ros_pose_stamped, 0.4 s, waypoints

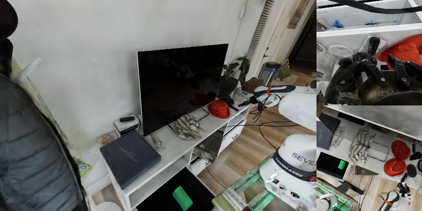R 530 -599 590, 65 2 -76, -5 100 -1, 51. Camera -28 632 1222, 75 -41 -52, -47 -88 2
pose: {position: {x: 0.5301, y: -0.5988, z: 0.5897}, orientation: {x: -0.025, y: 0.938, z: 0.002, w: 0.347}}
gripper: {position: 0.0513}

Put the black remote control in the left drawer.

pose: {position: {x: 0.5407, y: -0.6046, z: 0.5673}, orientation: {x: -0.013, y: 0.940, z: 0.005, w: 0.340}}
gripper: {position: 0.0523}
